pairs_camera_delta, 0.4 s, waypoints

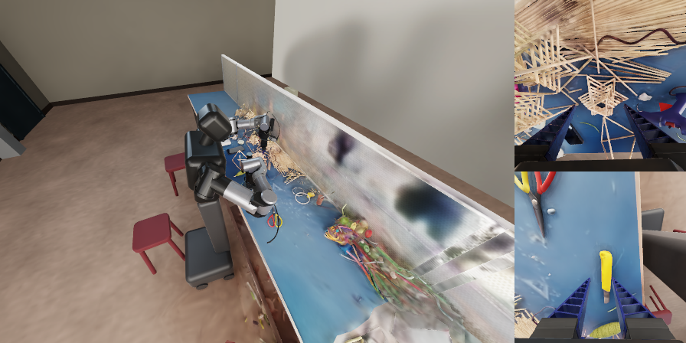R -33 151 1199, 0 73 68, -98 12 -13, 43. L 42 -186 1529, -1 65 76, 14 75 -65, 94. Camera 993, 0 -73 -68

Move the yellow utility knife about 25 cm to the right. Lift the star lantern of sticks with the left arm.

R: position x=-22 y=-16 z=+18 rotation rx=-0.6 ry=-1.5 rz=-1.5 grip=+1 | L: position x=+0 y=-2 z=+1 rotation rx=+0.0 ry=-0.3 rz=-0.2
